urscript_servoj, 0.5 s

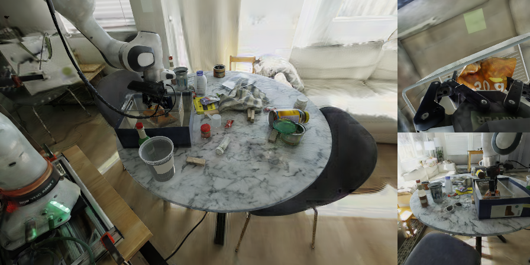R joints 11 16 -4 -131 -1 139 -9, 483 53 70, -17 -5 -98, -30 96 0, 84. Camera 125 -572 576, 52 52 -68, 67 -74 -6
servoj([0.1894, 0.2853, -0.0694, -2.2873, -0.0258, 2.4227, -0.1643])
rq_move(0)

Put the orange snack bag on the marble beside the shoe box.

servoj([0.1846, 0.3294, -0.0647, -2.2732, -0.0125, 2.4699, -0.1709])
